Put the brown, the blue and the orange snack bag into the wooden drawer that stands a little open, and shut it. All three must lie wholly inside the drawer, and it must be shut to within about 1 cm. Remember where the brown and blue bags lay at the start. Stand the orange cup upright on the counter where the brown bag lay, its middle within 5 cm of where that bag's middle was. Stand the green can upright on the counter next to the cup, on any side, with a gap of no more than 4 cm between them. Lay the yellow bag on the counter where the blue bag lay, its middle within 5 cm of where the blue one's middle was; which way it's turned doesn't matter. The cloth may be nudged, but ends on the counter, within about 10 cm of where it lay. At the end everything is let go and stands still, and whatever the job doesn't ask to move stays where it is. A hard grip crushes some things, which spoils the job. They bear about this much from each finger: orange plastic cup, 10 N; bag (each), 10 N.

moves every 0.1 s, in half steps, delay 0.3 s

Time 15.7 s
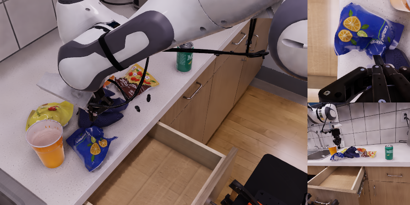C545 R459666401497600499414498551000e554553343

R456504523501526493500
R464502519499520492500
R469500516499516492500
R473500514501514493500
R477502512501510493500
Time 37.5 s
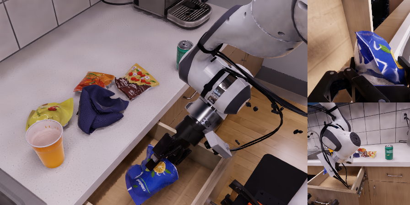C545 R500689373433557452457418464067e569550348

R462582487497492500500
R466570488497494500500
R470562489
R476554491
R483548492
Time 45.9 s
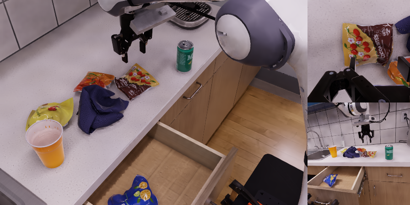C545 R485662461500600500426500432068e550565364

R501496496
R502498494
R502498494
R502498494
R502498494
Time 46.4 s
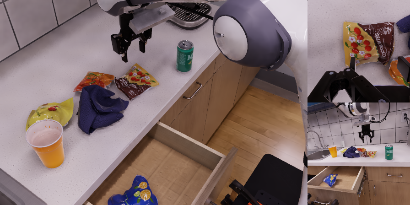C545 R485662462500600500426500432068e549566364

R502498494
R502498494
R518518478
R531538461
R543556447
R538550453
R539554452
R540556450
R544562446506500502500
R536550455
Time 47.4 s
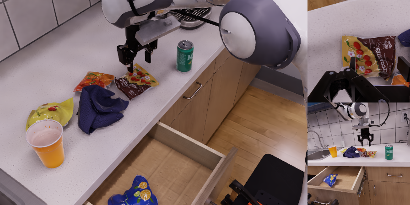C545 R490669456501600498426500433068e551563362

R528560466
R518568478
R512566489
R505568497
R497568503
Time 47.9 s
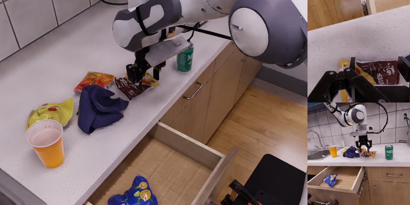C545 R497680448501600498426500433068e553561359

R482552516503502503500
R469536529
R455520528502520504500
R443510529503536505500
R438508522503548505500
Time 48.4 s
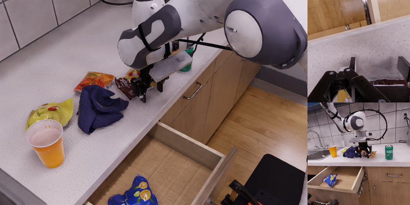C545 R499690445502600499425501433068e551562361

R436510518502554504500
R439510518500558503500
R445510520499558502500
R447510524499558502500
R448512530499558502500
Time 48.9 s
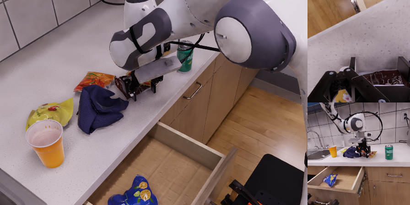C545 R492691447501600501412501452068e548565362

R448512532499558502500
R448512532499558502500
R450514537499558502500
R451514538499558502500
R453514542499558502500
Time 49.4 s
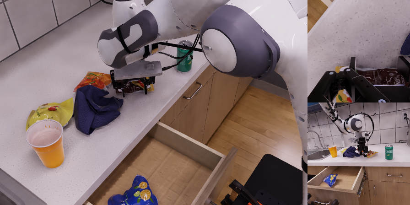C545 R484691449501600501401501486068e543568362

R455514543499558502500
R455514546499558502500
R455514546499558502500
R459514547499558502500
R463516549499558502500
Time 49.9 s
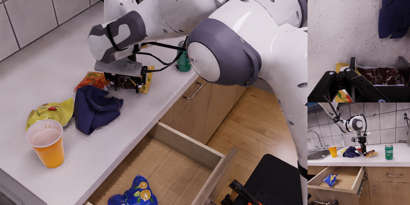C545 R478691454501600500403501523068e538574364

R466516552499558502500
R467516553499558502500
R470516553499558502500
R470518553499556502500
R474518551497556503500
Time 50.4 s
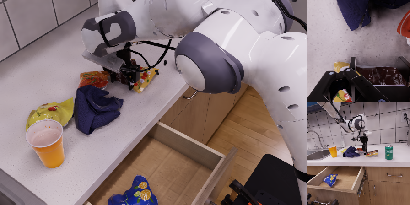C545 R474690460501600500417501556068e534580367

R478518552498556506500
R483518553497556507500
R486516556495556509500
R489516555494556511500
R492516555494556511500
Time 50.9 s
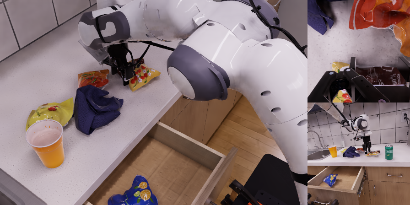C545 R472690468500600500442500582068e532587370

R495516550494556513500
R498516550496556515500
R501516547496556515500
R501516547497556516500
R503516547499556514500
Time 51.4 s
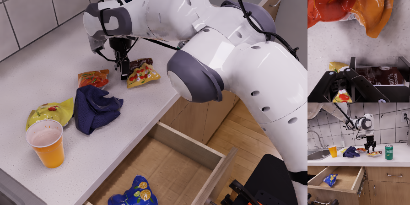C545 R473690476495600499475500597068e532592375

R506516546500556513500
R512516546501556508500
R513518544501558506500
R516518544502558504500
R516518544502558504500
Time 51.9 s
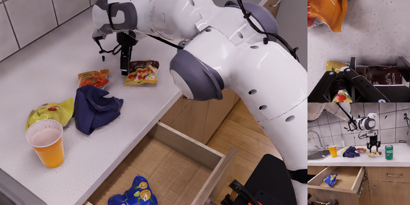C545 R476690482490599500510501600068e534594377

R517518539503556503500
R521518535502556501500
R522518530500556500500
R521520528500558500500
R522520520498554499500
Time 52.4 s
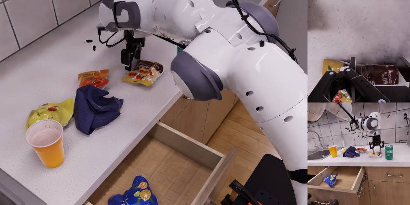C545 R482690488491600504544501590068e534595378

R521520515497550497500
R524520480491524492500
R525518450486502489500
R527518432489486491500
R530516424492480494500
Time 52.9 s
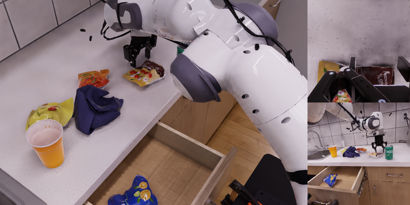C545 R489690491496600505571499570068e534595378

R534514420494478498500
R530514437496482499500e492448455
R530512444497484500500e496452461
R526512452499486502500
R520512460499486504500
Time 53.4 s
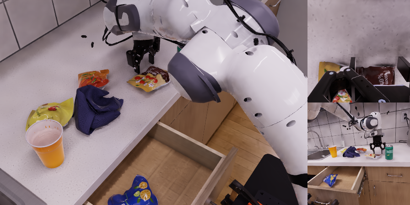C545 R493691483501600500568499573068e532591374

R517512463501488506500
R516512467501488506500
R514512470501488506500
R513510472499488504500
R513510472500490503500
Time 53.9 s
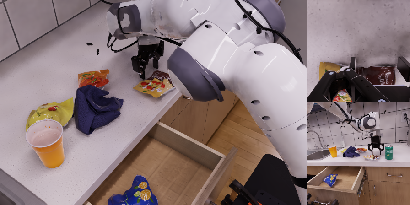C545 R497691476502600499564499577068e532585369

R510510478500490503500
R507510482502492504500
R504510488502494504500
R505510491502494501500
R502510494502494501500
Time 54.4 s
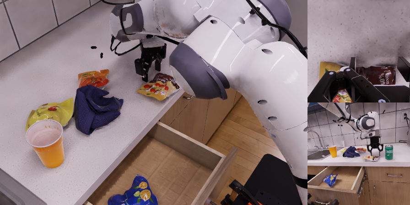C545 R499691473501600499561500579068e533582367

R502510494502494501500
R501510496
R501510496
R501510496
R501510496
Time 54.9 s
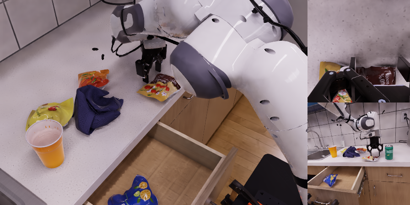C545 R499691472501600500560500580068e533581366

R501508496
R500508497
R498506499
R498504499
R498504499
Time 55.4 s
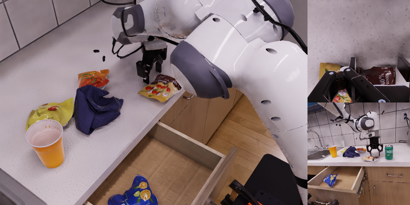C545 R500692472501600500559499581069e533580366

R498504499
R497504500
R497504500
R497504500
R497504500
R497504500
R497504500
R506504492
R515504484
R522504479
R526504475
R525506476
R519504479
R519504482
R519504482
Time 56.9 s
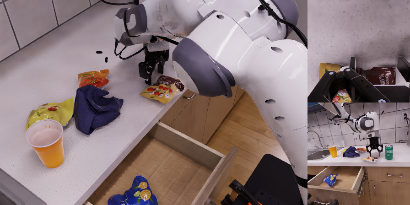C545 R502692470500600500559500581069e534578365

R521504484
R522504482
R519504487
R518504491
R515504494
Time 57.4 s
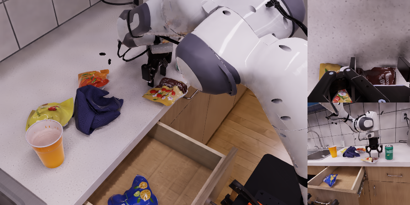C545 R504692467499600500559501581069e535576363

R513504497
R511504499
R511502499
R511502499
R511502499
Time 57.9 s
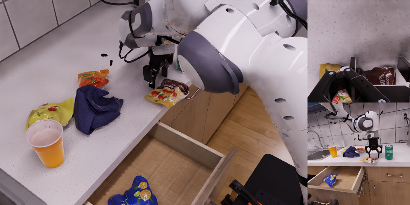C545 R505692466499600500559501581069e536574362

R511502499
R510502500
R510502500
R510502500
R510502500
R510502500
R503468505500496500500
R494436511500492503500
R500406503499486507500
R506380492500482510500
R513384484499474517506
R517400475498466524506
R522424466499458527500
R523438462496456530500
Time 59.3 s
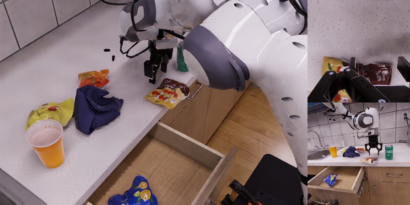C545 R504685466496600500552502585069e539571361

R519446461495454535500
R517448460497454536500
R517448460498454537506
R518448458498454537506
R520448460497454539500
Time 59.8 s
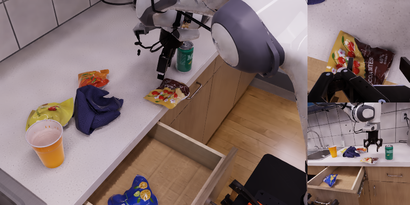C545 R509677460482598495526509596075e549562358

R520450462497454539500
R522454466503458538500
R523458472505460538500
R523462475517468539500
R522464476526474541500
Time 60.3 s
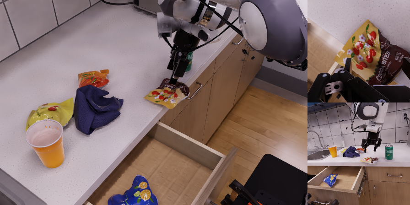C545 R514674451466593485494513599081e558557356

R524468480533480542500
R527470483538484541500
R528472484541486541500
R530474488543486542500
R530476491543486542500
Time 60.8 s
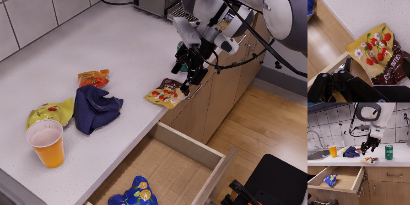C545 R519674444449585486471498596081e566553354

R531476497543488542500
R529478503543488542500
R526476506543486542500
R522474510544486541500
R523474516545490539500
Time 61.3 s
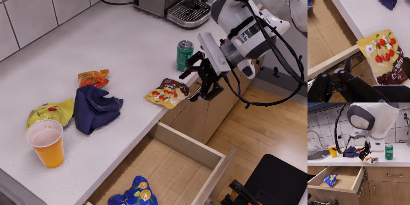C545 R525677438431572498464468588081e573550350

R524480522549498532500
R523486526552506524500
R521490528556512520500
R517488529557514518500
R516486531557516518500
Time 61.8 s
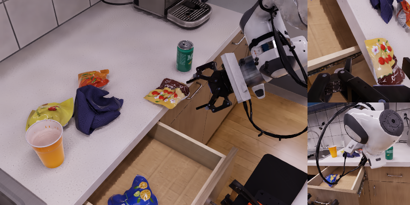C545 R528678433417555509468439573081e576550351

R518484535559518519500
R520486539560518518500
R522488543561518516500
R522494546560518515500
R521500548560518515500
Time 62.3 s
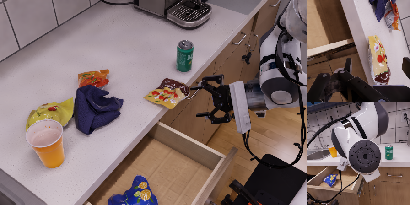C545 R530681431414541531478416551081e576551353

R517510552560518515500
R513518554560520515500
R494518565545514511500e463572596
R476516574532510505500e468560574
R461502587520506504500
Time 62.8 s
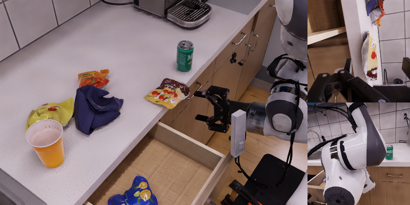C545 R531683430416520550490403521081e572556362

R454484594516502505500
R457476591513502506500
R473478578509502505500
R478484572507502503500
R480486566506502502500
